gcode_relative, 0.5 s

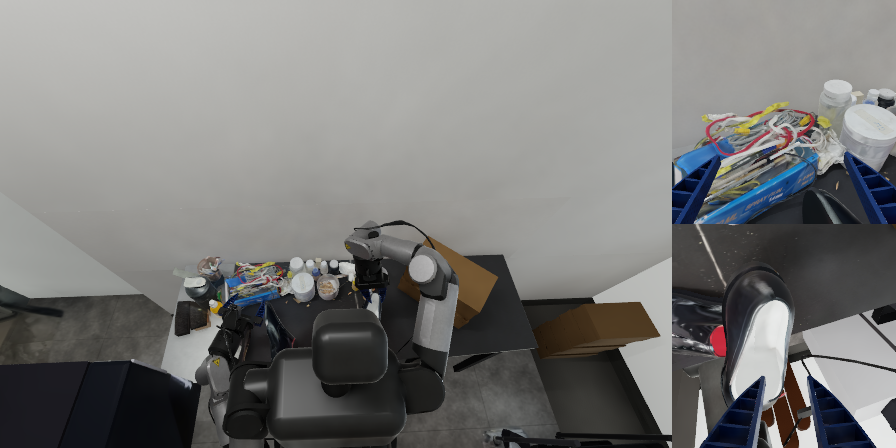R 305 -165 230, -40 -22 -89, -8 -96 27, 34. L 340 311 195, 92 -28 -26, -29 -96 0, 102. Camera -86 12 1352, 55 -3 -84, -4 -100 1

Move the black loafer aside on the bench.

T1 G91 G1 X-18.1 Y-11.6 Z-40.8 A0.4 B-0.3 C0.2 S34.5
